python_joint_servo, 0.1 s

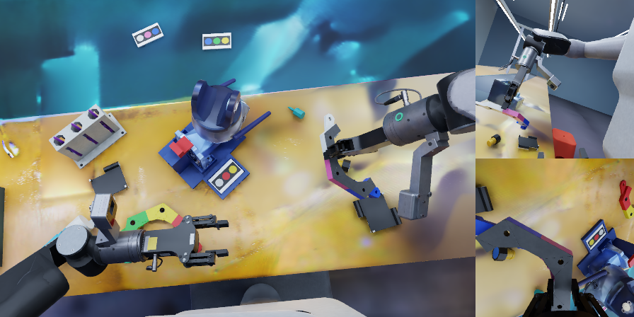R joints 100 76 -119 -113 -34 -50 25, 322 -178 152, 2 53 -85, -6 85 53, 22. L joints 2 68 54 -109 -64 -23 -57, 184 54 187, -2 -100 10, -92 5 38, 49. Camera 151 -13 854, 25 3 -97, -9 -99 -6
right.servo_j([1.745, 1.322, -2.084, -1.967, -0.586, -0.872, 0.434])
right.gripper.move(0.022)
left.servo_j([0.031, 1.195, 0.934, -1.900, -1.110, -0.410, -1.003])
left.gripper.move(0.049)

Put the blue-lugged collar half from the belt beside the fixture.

right.servo_j([1.728, 1.369, -2.074, -1.998, -0.608, -0.875, 0.333])
right.gripper.move(0.000)
